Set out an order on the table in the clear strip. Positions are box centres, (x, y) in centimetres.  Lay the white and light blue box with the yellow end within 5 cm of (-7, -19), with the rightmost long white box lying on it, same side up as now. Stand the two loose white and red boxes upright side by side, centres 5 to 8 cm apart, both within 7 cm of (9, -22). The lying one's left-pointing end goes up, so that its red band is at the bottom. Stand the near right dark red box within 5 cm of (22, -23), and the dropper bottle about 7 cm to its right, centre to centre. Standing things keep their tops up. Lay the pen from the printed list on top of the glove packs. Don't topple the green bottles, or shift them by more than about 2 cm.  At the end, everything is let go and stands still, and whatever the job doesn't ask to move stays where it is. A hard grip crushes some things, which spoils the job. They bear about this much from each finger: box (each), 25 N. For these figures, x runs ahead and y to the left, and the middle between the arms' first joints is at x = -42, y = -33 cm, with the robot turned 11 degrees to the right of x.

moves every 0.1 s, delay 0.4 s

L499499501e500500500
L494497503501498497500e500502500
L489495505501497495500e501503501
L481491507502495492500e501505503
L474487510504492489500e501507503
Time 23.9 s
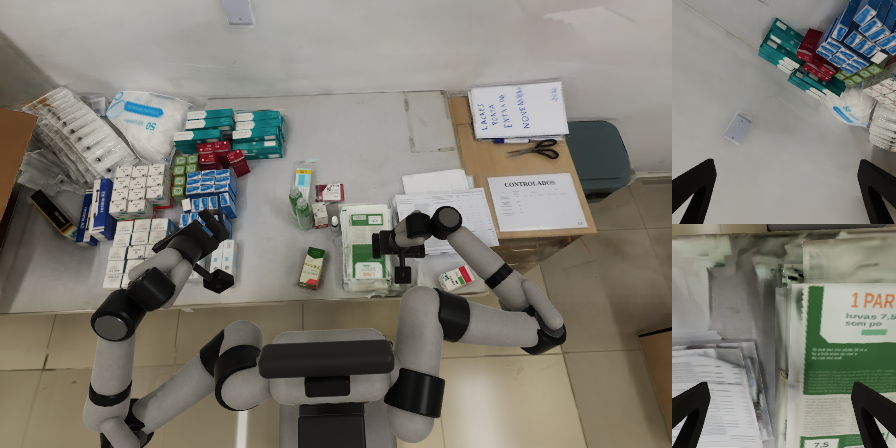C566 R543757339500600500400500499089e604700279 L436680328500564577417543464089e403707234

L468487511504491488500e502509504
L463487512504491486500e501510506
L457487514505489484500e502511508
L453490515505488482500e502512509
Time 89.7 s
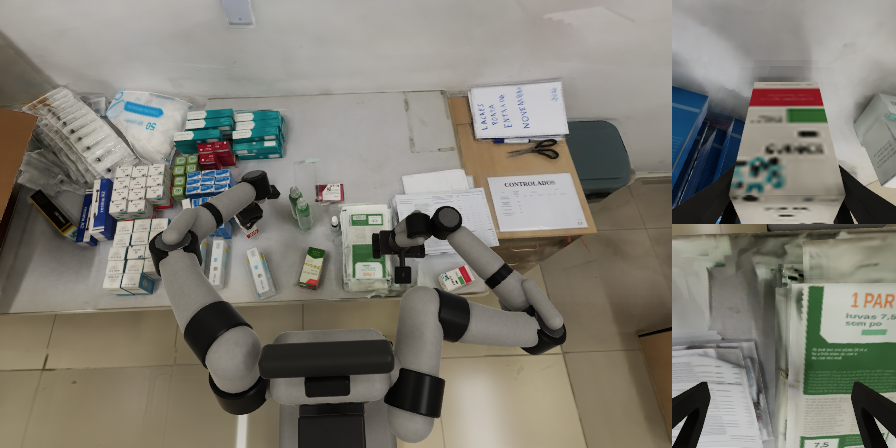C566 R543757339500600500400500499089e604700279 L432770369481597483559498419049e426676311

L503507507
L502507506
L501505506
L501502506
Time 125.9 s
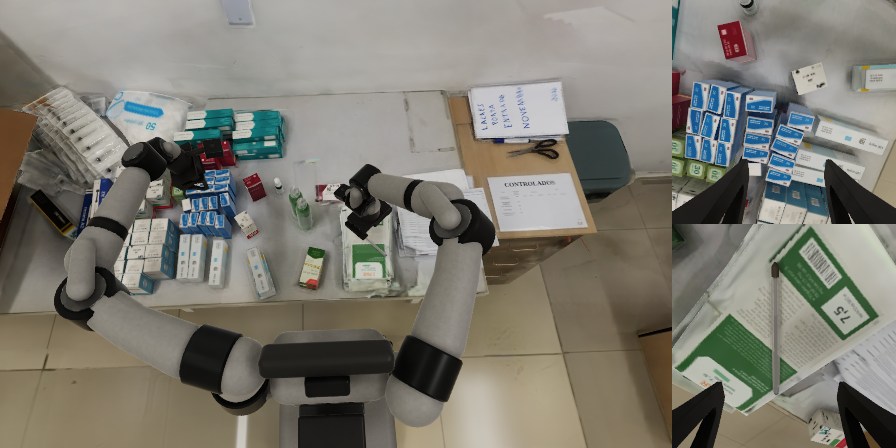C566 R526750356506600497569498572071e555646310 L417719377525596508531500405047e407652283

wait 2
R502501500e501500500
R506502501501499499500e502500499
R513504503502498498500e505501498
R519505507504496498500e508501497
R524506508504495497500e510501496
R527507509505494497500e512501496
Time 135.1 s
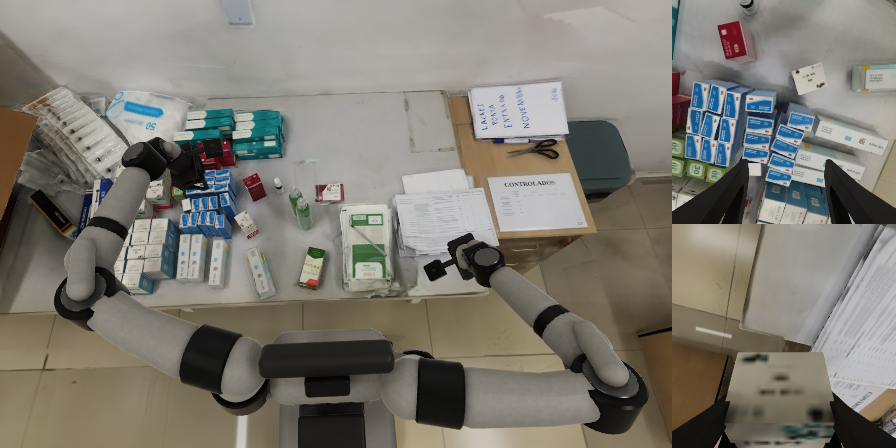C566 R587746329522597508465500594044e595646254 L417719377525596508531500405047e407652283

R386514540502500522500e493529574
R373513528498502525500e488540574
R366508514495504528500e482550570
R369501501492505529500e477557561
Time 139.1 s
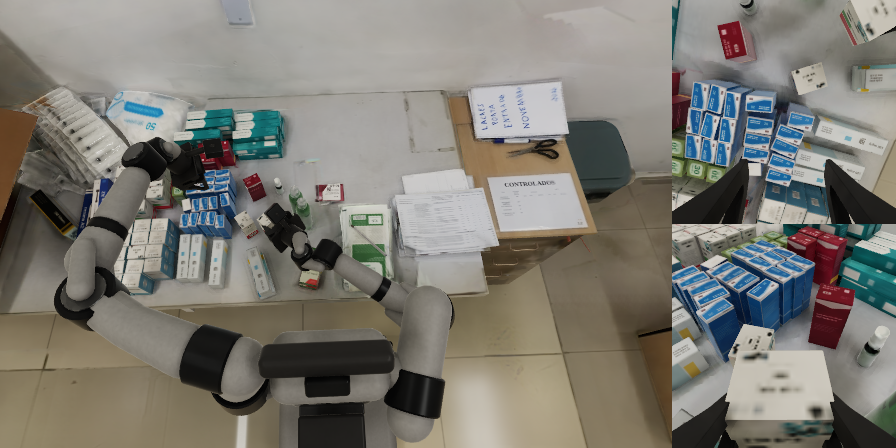C566 R453754367432539562567500574044e555739292 L417719377525596508531500405047e407652283

R491510516504505503500e468508488
R490512503502502503500
R494514500
R498516500
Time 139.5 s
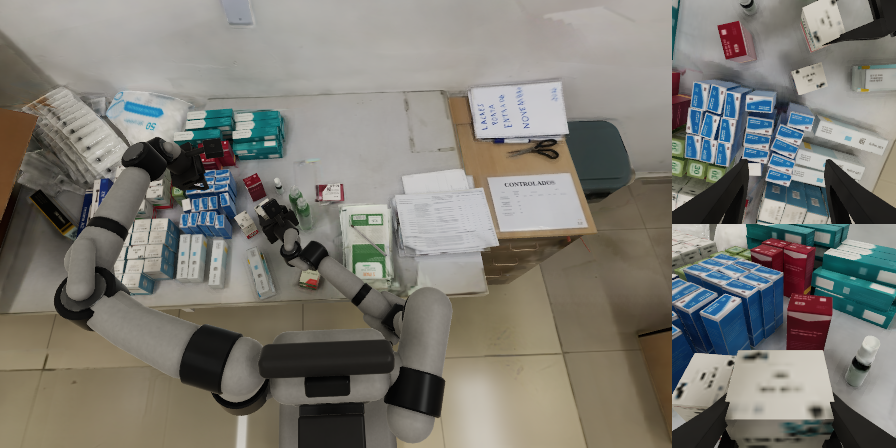C566 R449762379439529574577500564044e542744288 L417719377525596508531500405047e407652283

R499514500e488505489
R497508500e486505487
R496506499
R496504499
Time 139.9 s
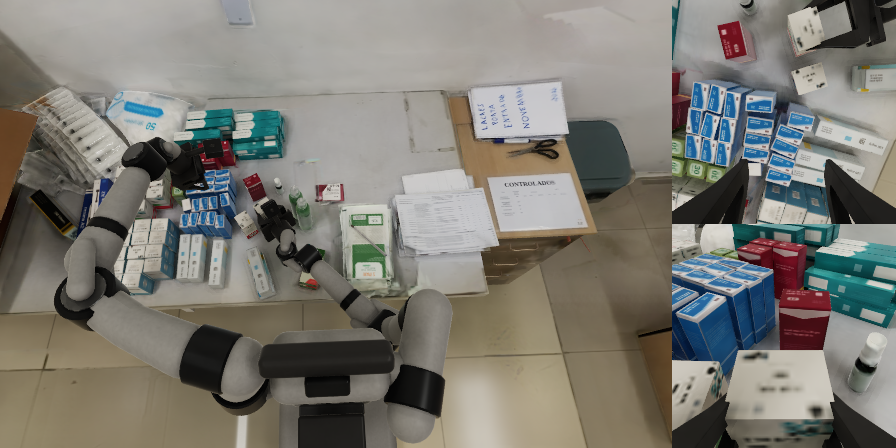C566 R447770381441526577579501561044e534746284 L417719377525596508531500405047e407652283

R499504501
R498503500e492502493
R498502500e490503492
R497503498
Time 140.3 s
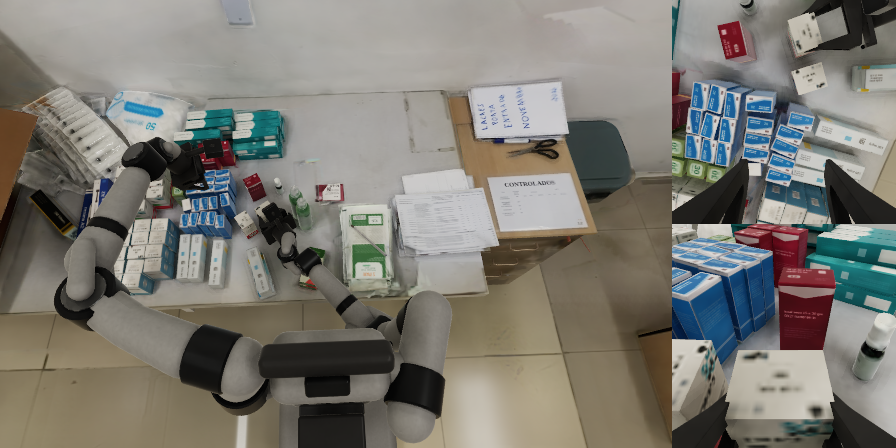C566 R446773381441526576579501561044e531747281 L417719377525596508531500405047e407652283

R497504498
R498502499
R498502498
R499502498
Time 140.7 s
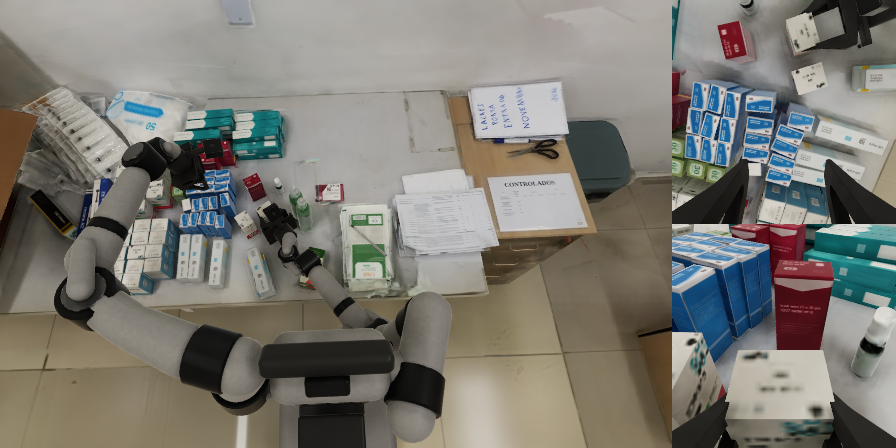C566 R446775382441526577580501561044e529748280 L417719377525596508531500405047e407652283

R499502498
R499502498
R499502498
hold
hold
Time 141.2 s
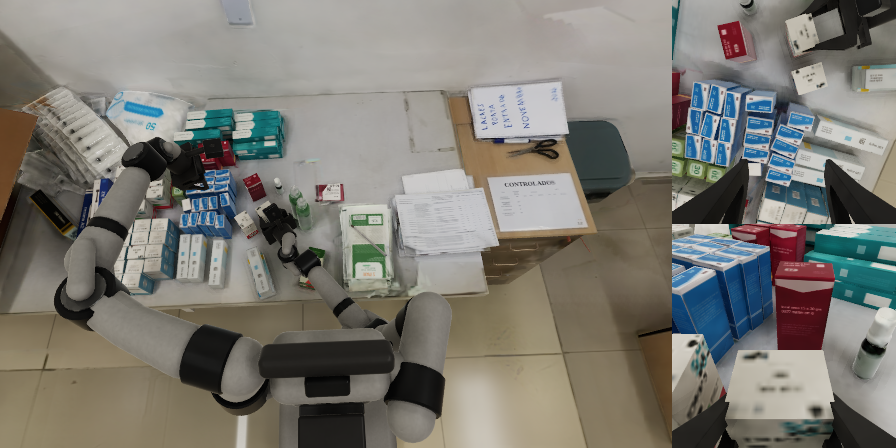C566 R446775382441525577580501561044e528748280 L417719377525596508531500405047e407652283

hold
R499501500500500500514
R500501500500500500514
R500500500500500500508
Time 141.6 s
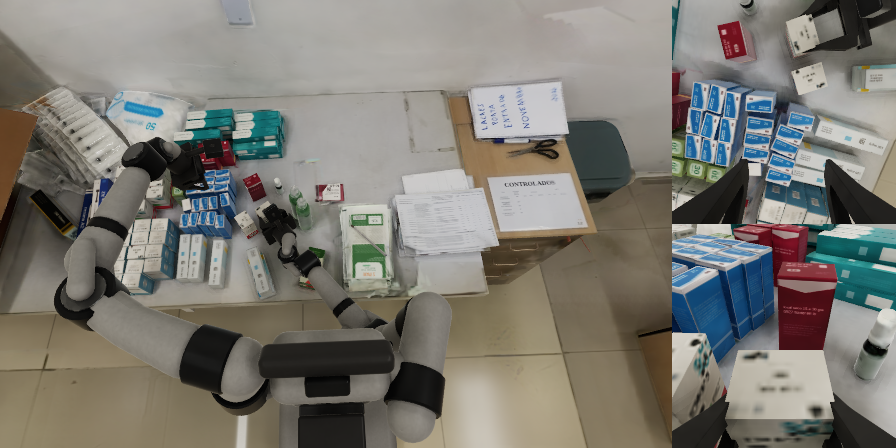C566 R446775382441525577579500561044e528748280 L417719377525596508531500405047e407652283

R500496502
R500497502
R500498501
R504491496
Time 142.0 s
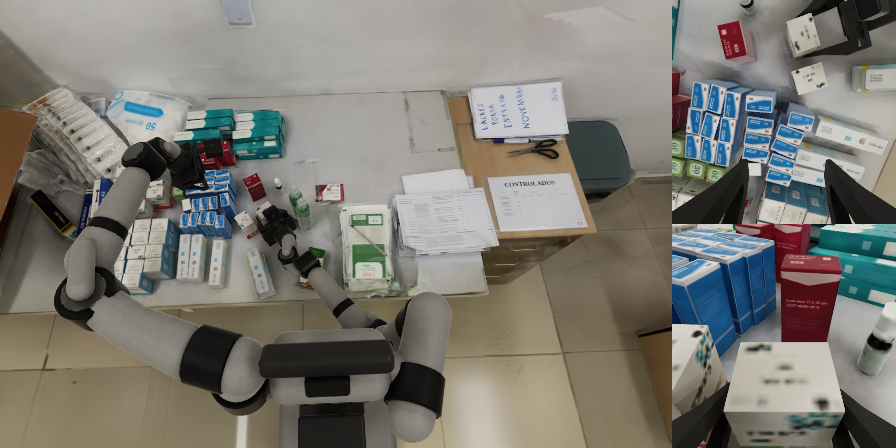C566 R446776381440526576579500561056e529748279 L417719377525596508531500405047e407652283

R507484491
R512471480
R516465470
R516457474e513506476
R512455480e504503483
R503473487
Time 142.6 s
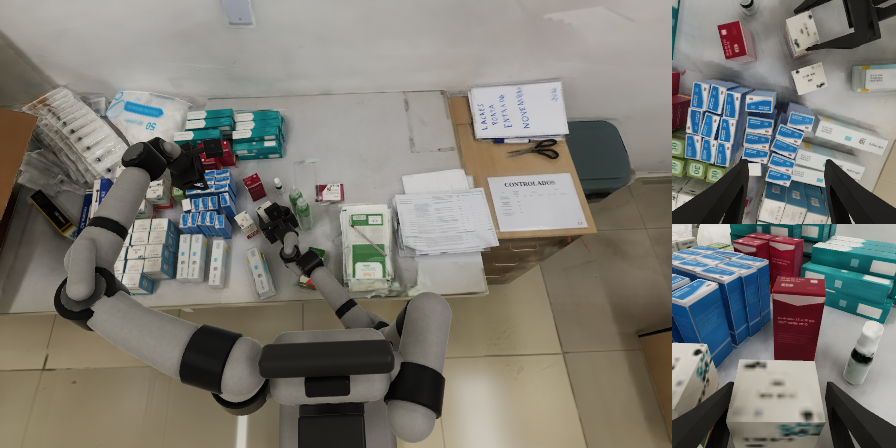C566 R449768379441524577579499561056e532749276 L417719377525596508531500405047e407652283

R499493495
R499508497
R500506498
R500504498
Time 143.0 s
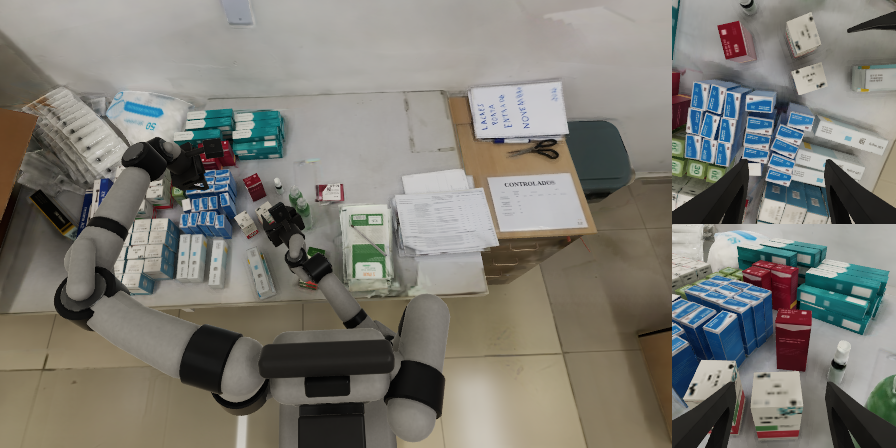C566 R454751372441523577580500561056e536751270 L417719377525596508531500405047e407652283

R500504498
R500503499
hold
hold
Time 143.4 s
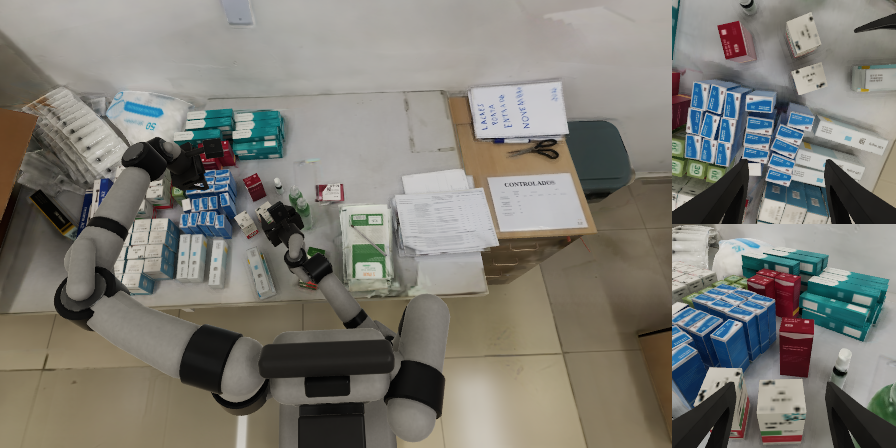C566 R454750371441523577579500561056e536751270 L417719377525596508531500405047e407652283

hold
hold
hold
hold
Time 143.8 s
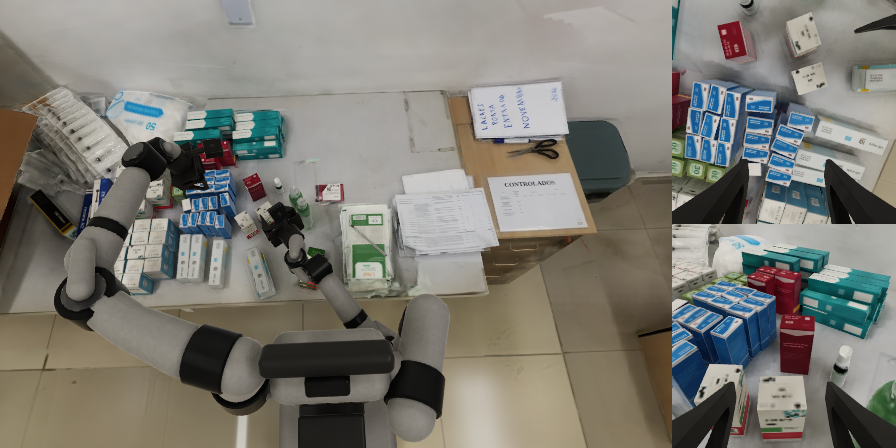C566 R454751371441524577579500561056e536751270 L417719377525596508531500405047e407652283

hold
hold
hold
hold
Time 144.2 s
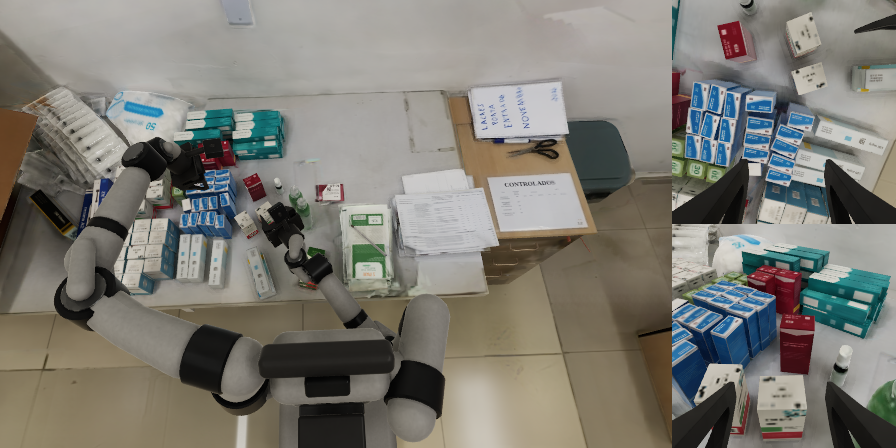C566 R454751371441524577579500561056e536751270 L417719377525596508531500405047e407652283

hold
hold
hold
hold
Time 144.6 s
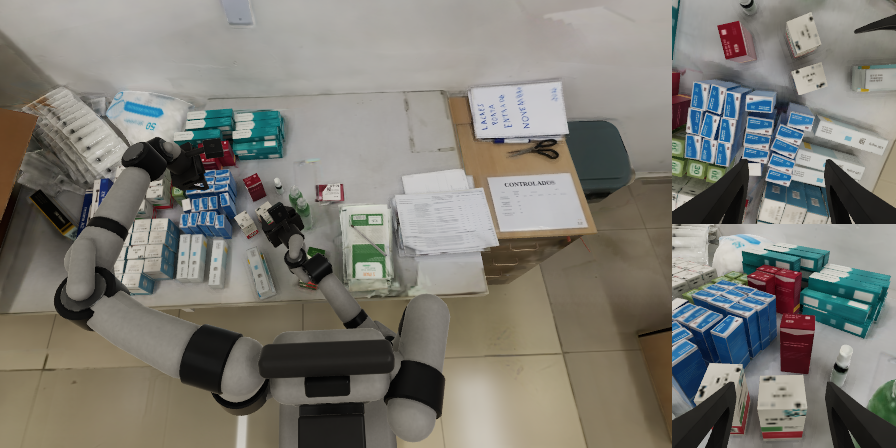C566 R454751371441524577579500561056e536751270 L417719377525596508531500405047e407652283

done
